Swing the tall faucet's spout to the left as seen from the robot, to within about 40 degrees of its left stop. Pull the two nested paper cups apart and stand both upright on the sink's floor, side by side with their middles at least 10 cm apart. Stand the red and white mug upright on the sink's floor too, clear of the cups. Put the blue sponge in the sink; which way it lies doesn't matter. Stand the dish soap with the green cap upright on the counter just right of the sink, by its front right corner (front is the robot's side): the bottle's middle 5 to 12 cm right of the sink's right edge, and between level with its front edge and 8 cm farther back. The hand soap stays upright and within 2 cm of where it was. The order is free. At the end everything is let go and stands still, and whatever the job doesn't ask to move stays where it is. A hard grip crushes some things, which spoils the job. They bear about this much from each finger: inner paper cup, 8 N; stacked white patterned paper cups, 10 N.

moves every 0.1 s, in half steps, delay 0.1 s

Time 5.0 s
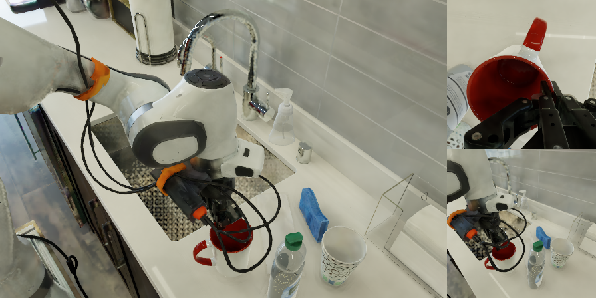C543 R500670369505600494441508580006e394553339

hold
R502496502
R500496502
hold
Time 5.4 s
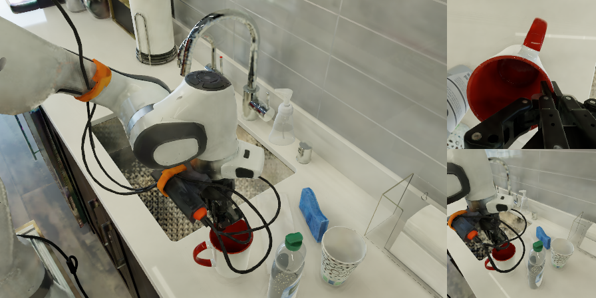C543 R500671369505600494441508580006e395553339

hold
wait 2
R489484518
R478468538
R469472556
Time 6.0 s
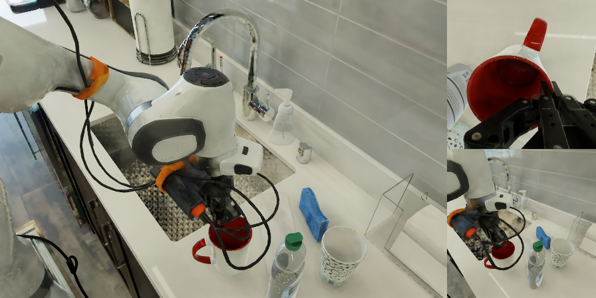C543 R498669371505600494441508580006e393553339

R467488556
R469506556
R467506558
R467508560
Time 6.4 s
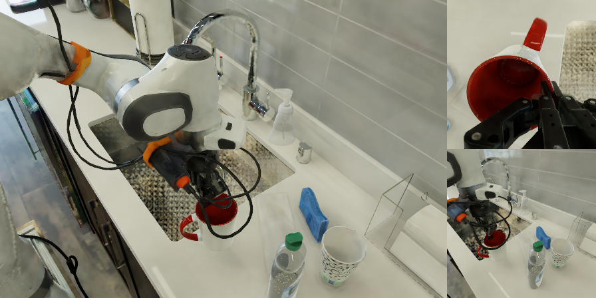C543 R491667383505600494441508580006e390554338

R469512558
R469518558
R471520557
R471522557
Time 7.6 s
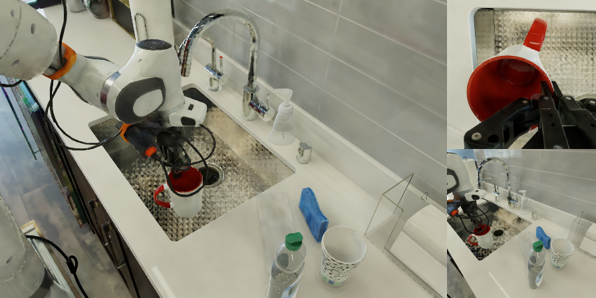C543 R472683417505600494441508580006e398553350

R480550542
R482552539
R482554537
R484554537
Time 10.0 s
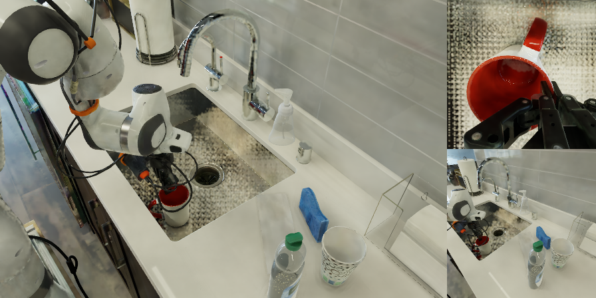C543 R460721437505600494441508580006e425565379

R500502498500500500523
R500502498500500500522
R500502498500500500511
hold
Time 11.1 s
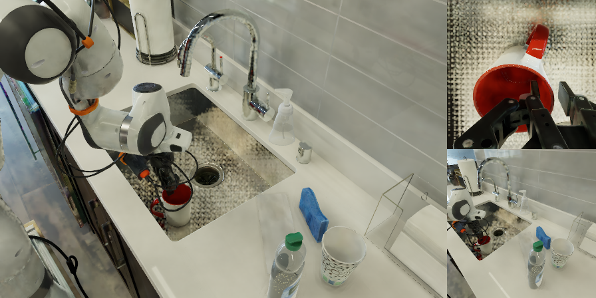C543 R461716438506600495441508581028e421563375

R534414448500500502534
R552422433502500502531
R550426435501500504521
R548428435501500504512
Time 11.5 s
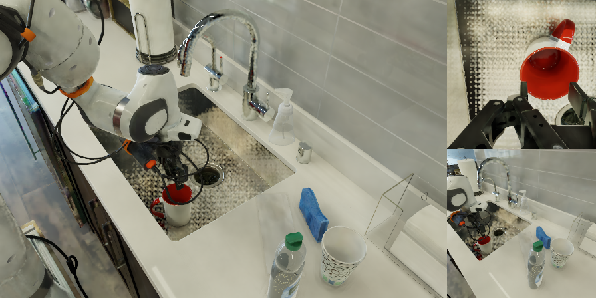C543 R469701427505600495441507581055e412556363

R552428435
R552430433
R548430433
R550428435503500504500
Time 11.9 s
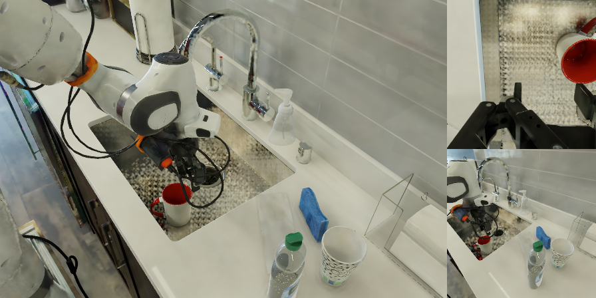C543 R482684412505600495441506581062e403553352

R552426433
R552426435
R549428437
R550428433501500504500
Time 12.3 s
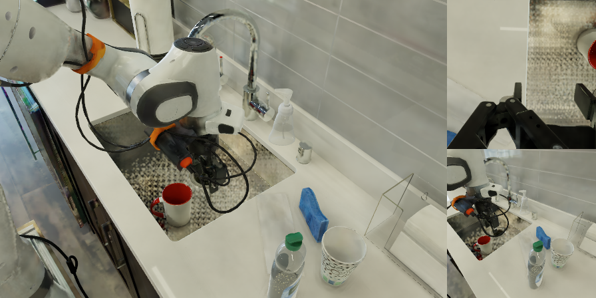C543 R493670399504600497441505581062e398553346

R550428431
R548426435
R543428440502500502500
R538440445
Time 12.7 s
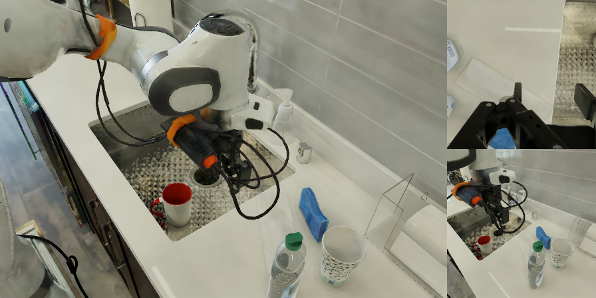C543 R504655385502600498442503581062e397553343

R532452450
R528462459501498504500
R532462458
R535464454
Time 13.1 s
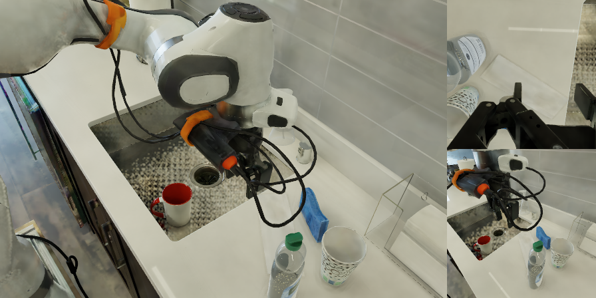C543 R511645374502600498442502581062e398553342

R533466454
R533472452
R534472450502500502500
R536480449
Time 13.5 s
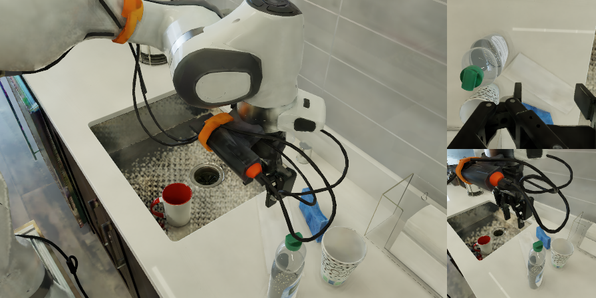C543 R519638364501600499442502581062e402553343

R536486449
R520494472
R517496479
R518498475
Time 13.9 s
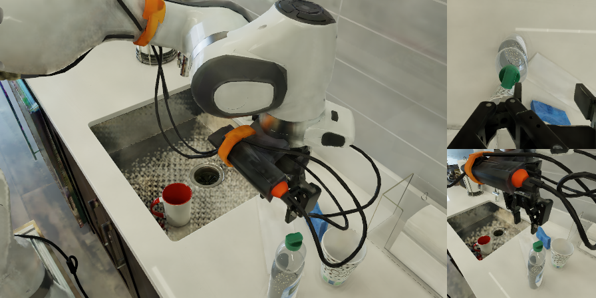C543 R525636355501600499442501581062e407554343

R525498466
R513500482
R509502492
R507506491
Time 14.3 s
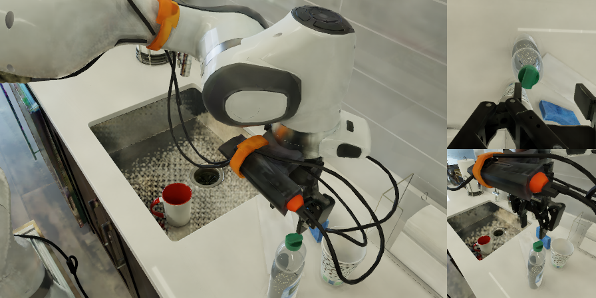C543 R529636349501600499442501581062e410554344

R510510486
R511508490
R507504493
R507504493
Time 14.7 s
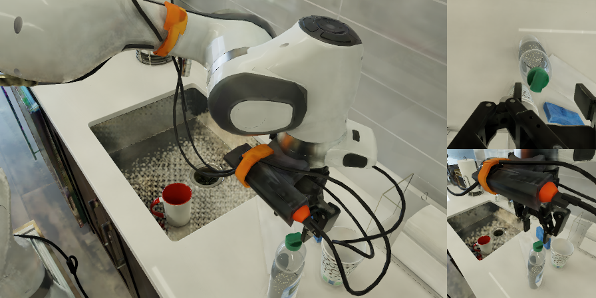C543 R531638346501600499442501581062e412554344

R507504493
R509506494
R506502497
hold
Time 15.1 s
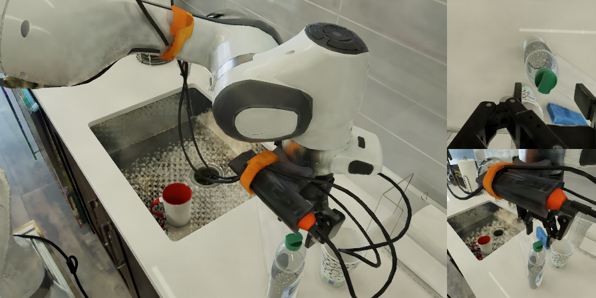C543 R533640344501600499442501581062e413555345

R498496502
R496498503
R496498503
hold
hold
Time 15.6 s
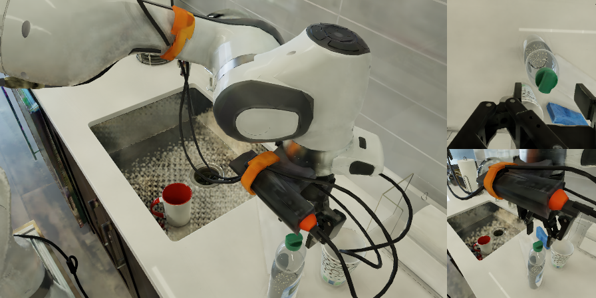C543 R533639345501600499442501581062e414555345

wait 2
R497520505500500502500
R495542507
R501548504
R504538501
R502522500
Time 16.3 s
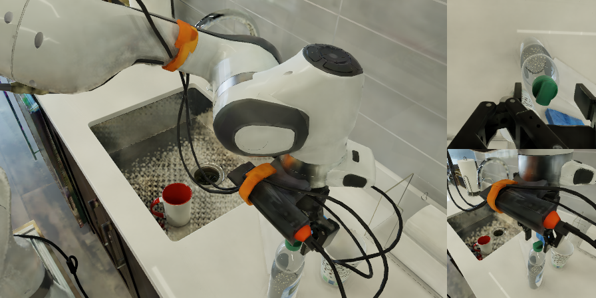C543 R532647345499600499441500581062e415555345

R502518500
R502510500502500500460
R504504499502500500460
R504500499500500500460
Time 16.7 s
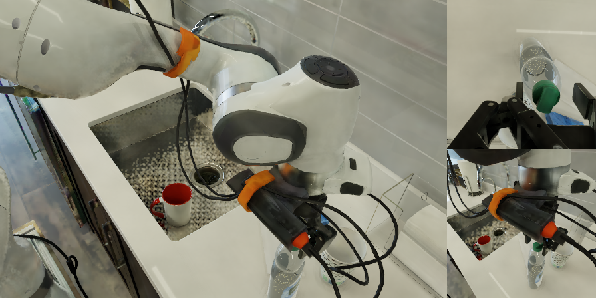C543 R531650346500600500441500581054e415555345

R502500500500500500460
R502500500500500500462
R502500500500500500471
R502500500500500500471
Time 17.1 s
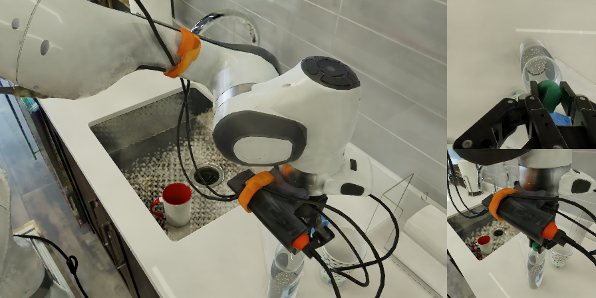C543 R532650345500600501441499581029e415555345

R502500500500500500471
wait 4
R500488500
R500476500
R500454500
R498442500
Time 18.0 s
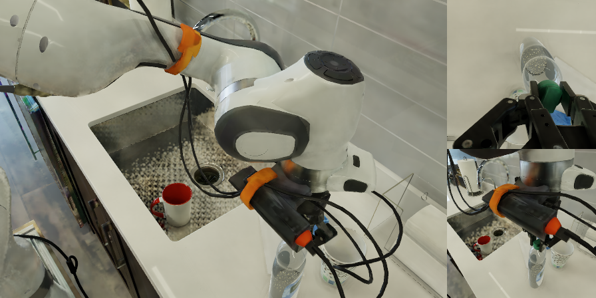C543 R532647346500600501441499581029e415555345

R496462499
R496490499
R498506498
hold
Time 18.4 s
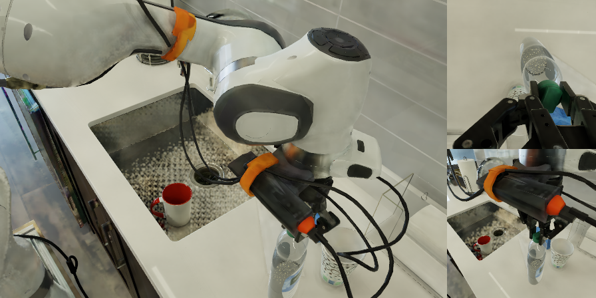C543 R532641346499600501441499581029e414555345

R500496500
hold
hold
hold
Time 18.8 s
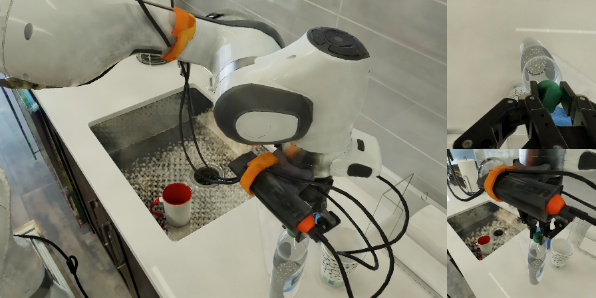C543 R532641346500600501441499581029e413555345

hold
R483482509
R467466520
R448464531
R444478531
R445494533
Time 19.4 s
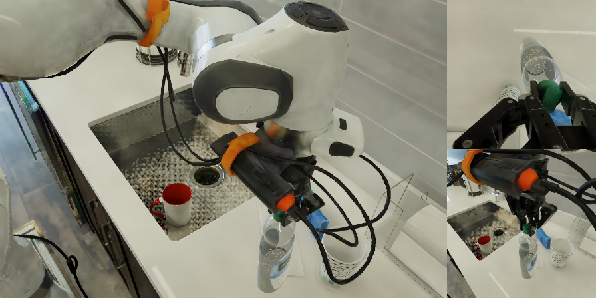C543 R524635350500600501441499581029e406554342

R445496533
R443498534
R443502534
R445510533
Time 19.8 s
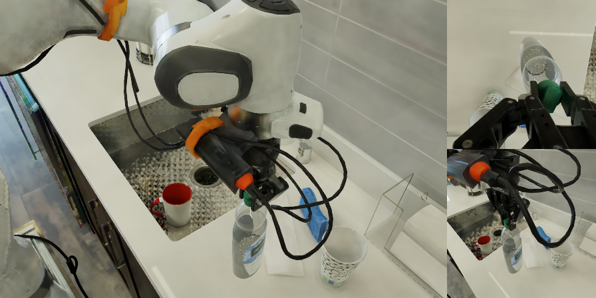C543 R512634357499600501441499581029e395553339

R445514533
R448520531
R450524530
R473518519
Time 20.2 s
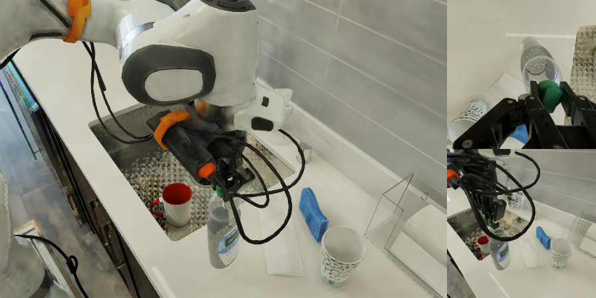C543 R500637364499600500441499581029e386554336

R480522513
R482526513
R474530516
R486514512
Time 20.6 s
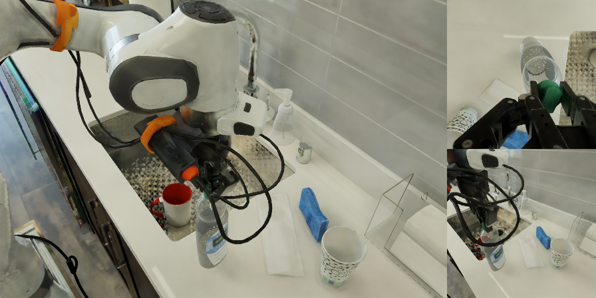C543 R495642367499600500441499581029e382555335

R495512505
R501518504
R499524504
R501518504
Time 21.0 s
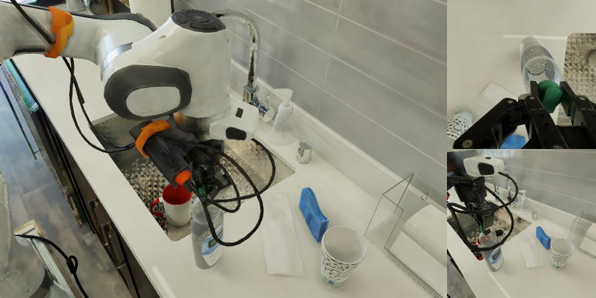C543 R493645368500600500441500581029e380556335

R500508502
R502510502
R502512502
R502516502
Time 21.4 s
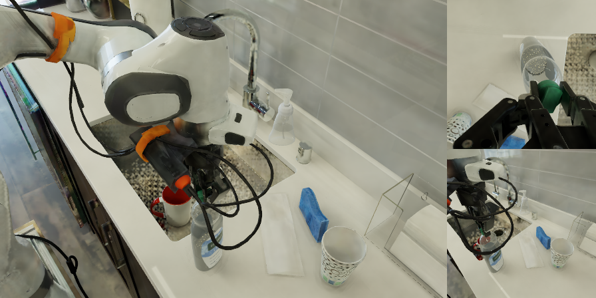C543 R492648369500600500441500581029e380556335

R502510502
R504504501
R504502499
R502502500500500500533
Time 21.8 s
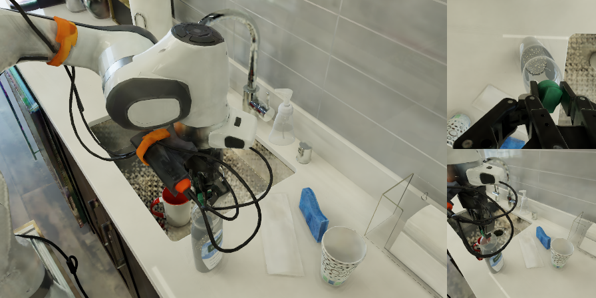C543 R492650369500600500441500581029e381555335

R502500500500500500533
R502500502500500500533
R502502502500500500524
R500502500500500502514
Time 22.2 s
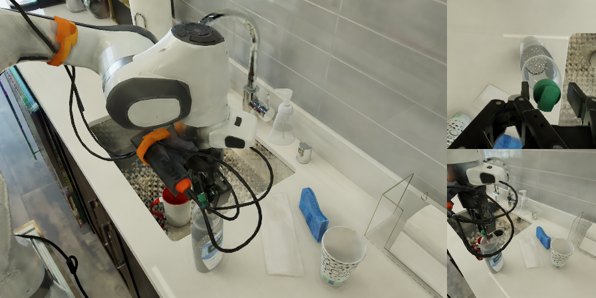C543 R493649369500600500442500581053e381555335

R500500500500500500505
hold
hold
hold
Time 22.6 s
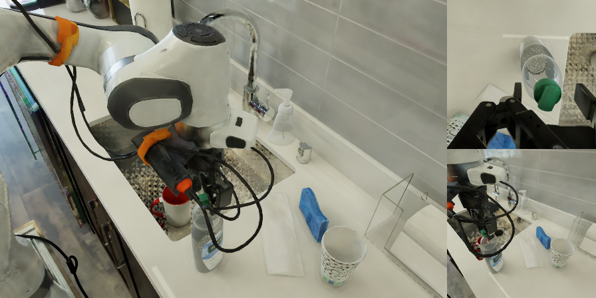C543 R493650369500600500441500581062e381555335

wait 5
R500470500
R500440500
R522428496500500502490
R542442495500500502490
R566472495500500502492
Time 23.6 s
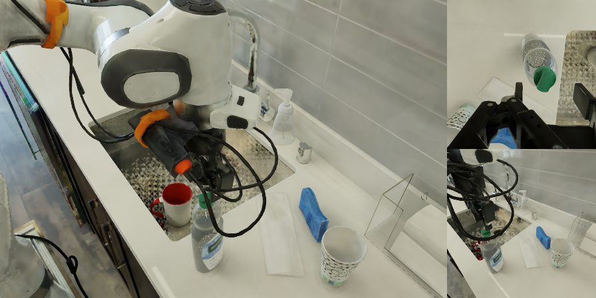C543 R497637368500600500442500581052e383555335

R568488495
R568504493
R570512493
R570520493
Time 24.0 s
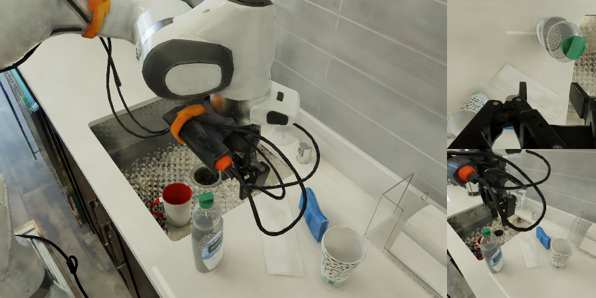C543 R509636366500600500442500581052e393553340

R568524493
R566526493
R564526494
R564528494
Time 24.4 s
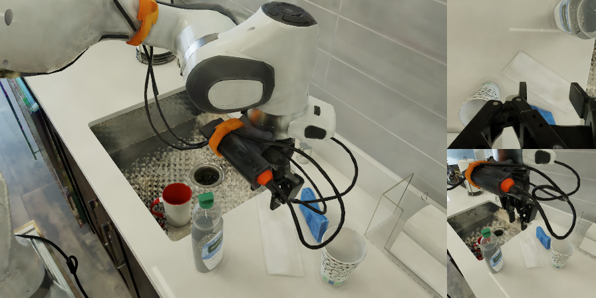C543 R524642364499600500442500581052e408554345

R566530493
R566532493
R565532491
R563530492
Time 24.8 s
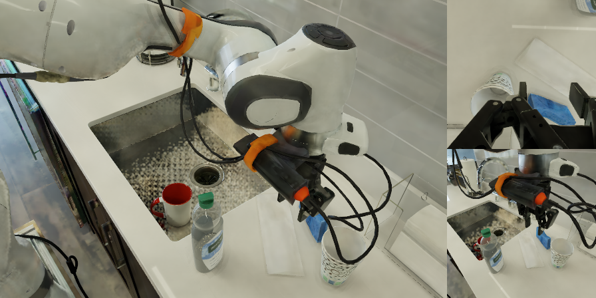C543 R536648363499600500442500581052e420556350

R563530492
R564534494
R564536494
R538520498
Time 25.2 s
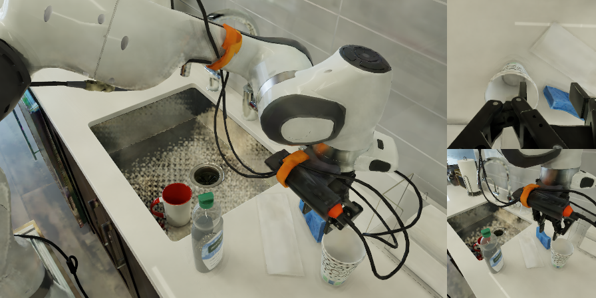C543 R548656361499600500442499581052e431561354

R532516497
R530516497
R538526494
R524520498
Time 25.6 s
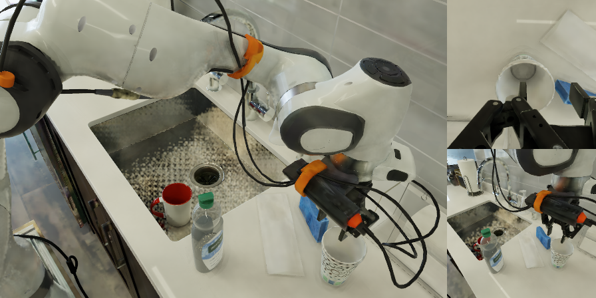C543 R555660360499600500442499581052e438565355

R518510501
R516510499
R518518499
R516516499
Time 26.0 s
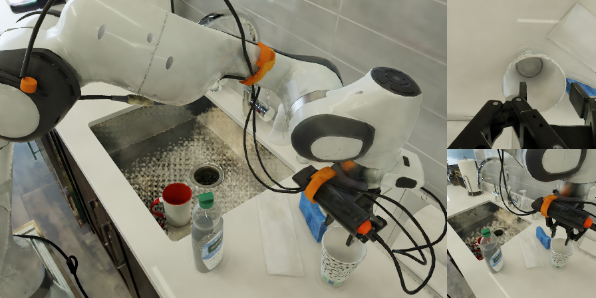C543 R559663359499600500442499581052e443568356

R514510502
R514508500
R514512500
R514512500
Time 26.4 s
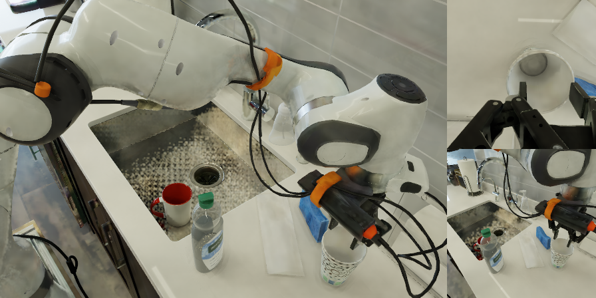C543 R561665359499600500442499581052e445569357

R508508501
R504502501
R502500502
hold
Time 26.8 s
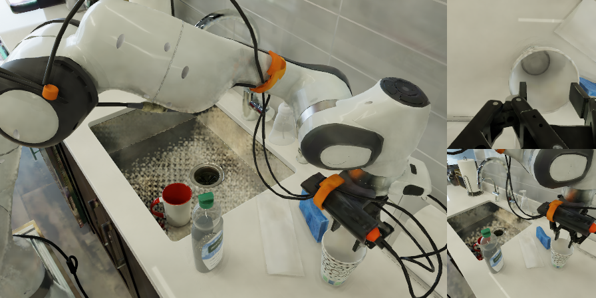C543 R562666359499600500442499581052e446571357

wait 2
R502508500498500498500
R502514500
R502514498
R502512498
R502512498
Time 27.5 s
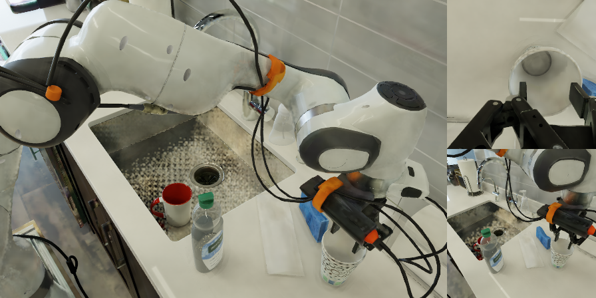C543 R563668359500600500442500581052e447571357

R502514500
R502514500
R500512500
R500512500
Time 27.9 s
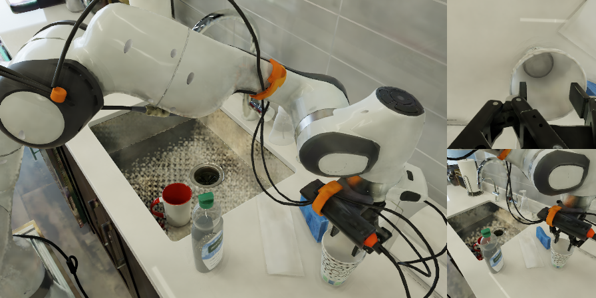C543 R563671359500600499442501581052e448571358

R500514500
R500514500
R500512500
R502512500
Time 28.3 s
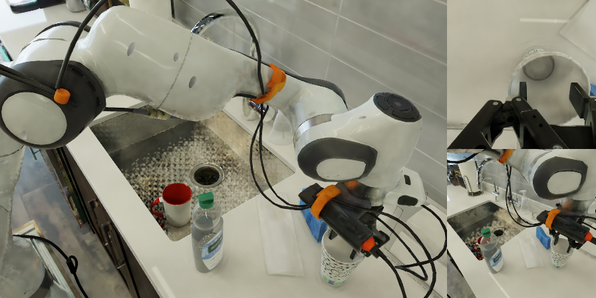C543 R563673359500600499442501581052e448572358

R502514500
R502514500
R500514502
R500512502
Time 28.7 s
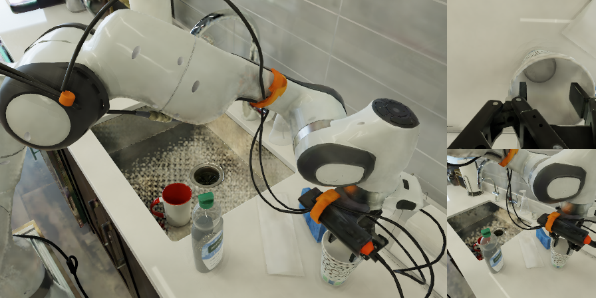C543 R563676359500600499442501581052e449573358

R500512500
R502510500
R500510500
R500510500
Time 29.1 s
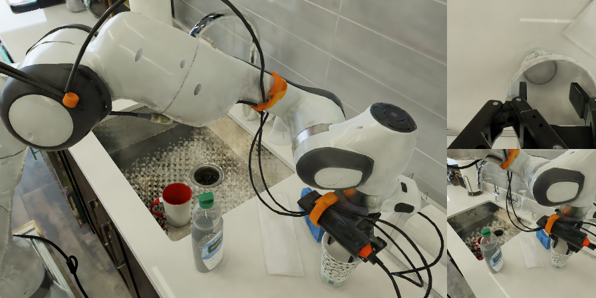C543 R563678359500600499442501581052e449573358

R500510500
R502508500
R500510500
R500510500
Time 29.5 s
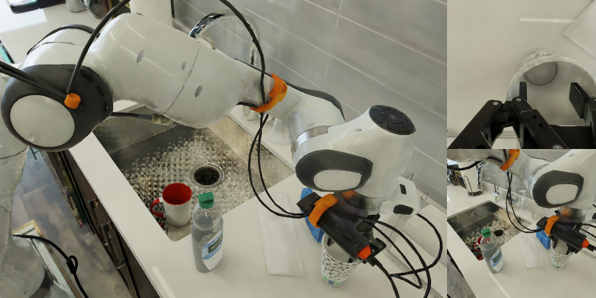C543 R563679359500600499442501581052e450573358

R500512500
R500512500
R500512500
R500500500
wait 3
R500486500
R500472500
R500446500
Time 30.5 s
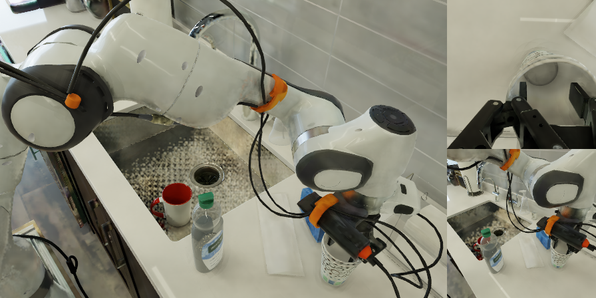C543 R563678359500600499442500581052e449573358

R498434498
R498420498
R497414496
R498412498
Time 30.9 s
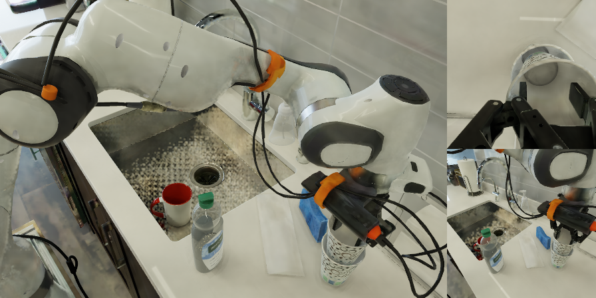C543 R563663359500600500442500581052e446570357

R498416498
R500454498
R502490498
R502510498
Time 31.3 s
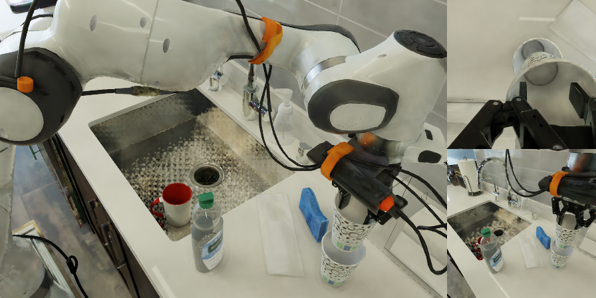C543 R563649359500600500442500581052e444568356

R502504498
hold
hold
hold
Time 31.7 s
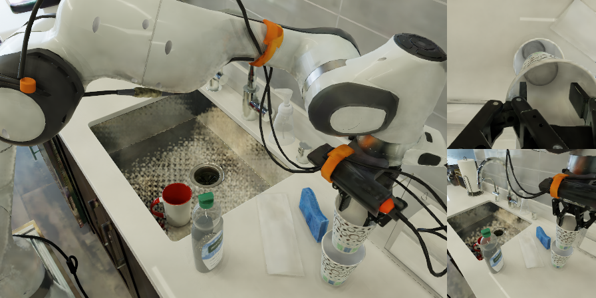C543 R563650359500600500442500581052e444568356

hold
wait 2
R493482517
R485464535
R474466553
